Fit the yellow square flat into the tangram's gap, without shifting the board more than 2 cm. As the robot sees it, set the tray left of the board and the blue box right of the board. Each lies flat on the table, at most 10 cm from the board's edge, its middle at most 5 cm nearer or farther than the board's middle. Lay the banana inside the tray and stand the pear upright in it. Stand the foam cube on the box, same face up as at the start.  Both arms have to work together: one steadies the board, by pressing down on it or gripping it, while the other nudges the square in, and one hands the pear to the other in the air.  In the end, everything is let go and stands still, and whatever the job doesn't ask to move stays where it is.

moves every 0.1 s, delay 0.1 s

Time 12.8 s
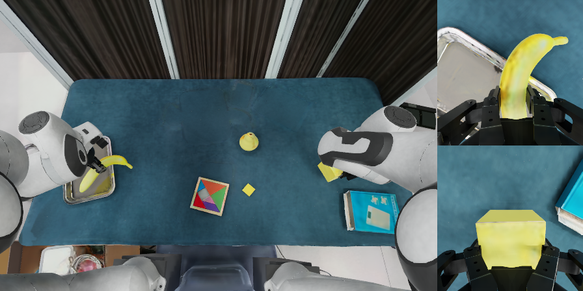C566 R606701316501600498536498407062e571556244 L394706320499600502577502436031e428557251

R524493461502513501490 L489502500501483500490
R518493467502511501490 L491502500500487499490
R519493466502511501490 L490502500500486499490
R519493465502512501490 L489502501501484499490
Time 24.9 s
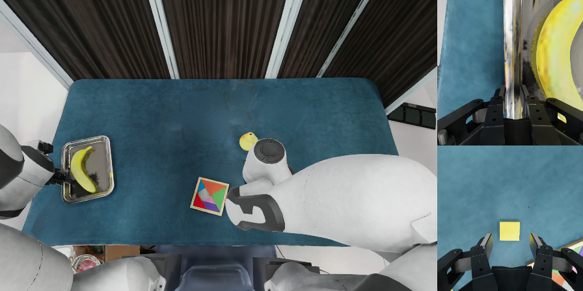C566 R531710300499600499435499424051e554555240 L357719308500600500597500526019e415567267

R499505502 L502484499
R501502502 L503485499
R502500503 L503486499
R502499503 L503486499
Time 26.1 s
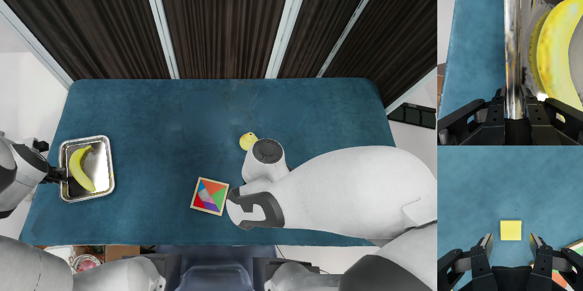C566 R530711301500600500434499425051e554556243 L358714308501600500596499527016e416564263

L500503500
L500503500
L500503500
L500503500
L499503500
L499503500
L499503500
L499503500
R500507499500501500500 L510502496
R501513499 L521501493500502500490
R501517499 L534500489
R503520499 L545497486500502500490
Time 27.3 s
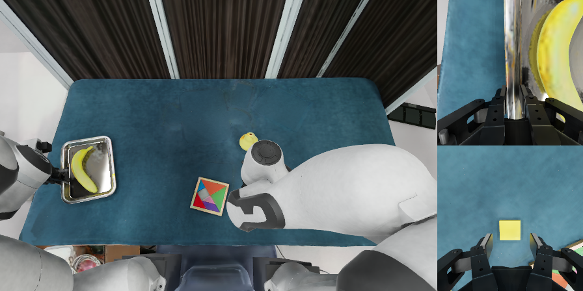C566 R530712301500600500433500425051e554556244 L360715307500600500597500526016e417564263

R504517501 L542493487
R504514502 L544490487502501499490
R502510504 L544488486502501498490
R501506505 L537487487
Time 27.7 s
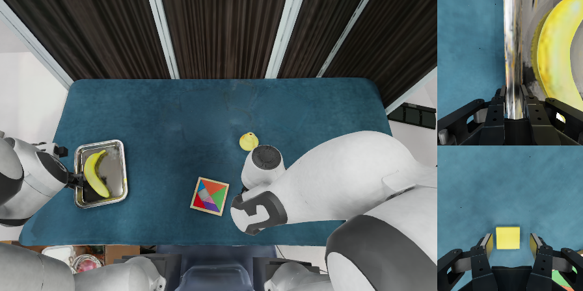C566 R531717299499600500433499426051e554558250 L372716303499600499597501522017e421562260

R499504506 L540487487502501499490
R499503506 L542487487
R499503505 L537487489502500499490
R499503505 L540488488502501498490
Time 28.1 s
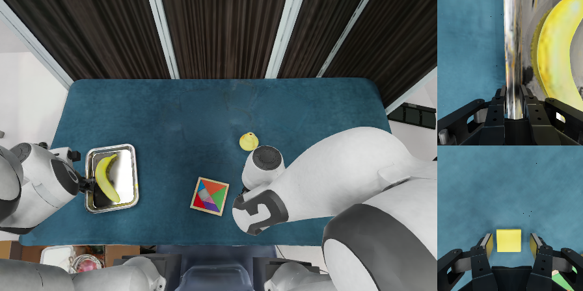C566 R531718300499600500433499426051e554559252 L384716299498600498598502520016e424559255

R499504505 L542488488502501498490
R499503505 L535488490503500498490
R499503505 L538488489503500498490
R499504505 L540488488503501498490
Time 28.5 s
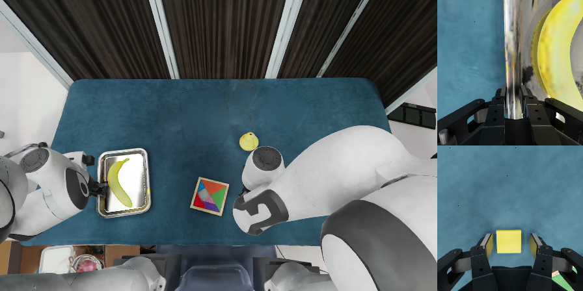C566 R531719299499600500433499426051e554559253 L395715296499600498599502517016e426557249

R499503505 L534489490
R499503505 L537489489502501498490
R498502505 L532489493500500499490
R499501506 L530490493502500499490
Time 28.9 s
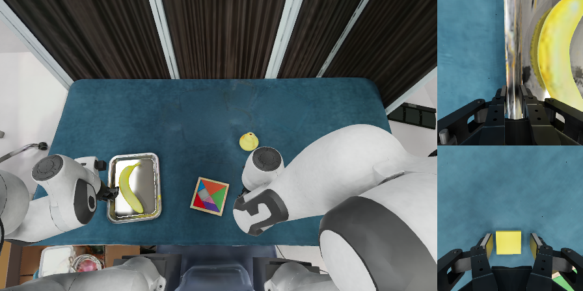C566 R531720299499600500433499426051e554559254 L405714292499600499599501513015e427555243

R499501506 L524491492e462501454
R499501506 L528493485501501498490e442507442
R499501504 L536494479501502497490e417518423
R499501502500500499460 L537496477500504497490e409525418
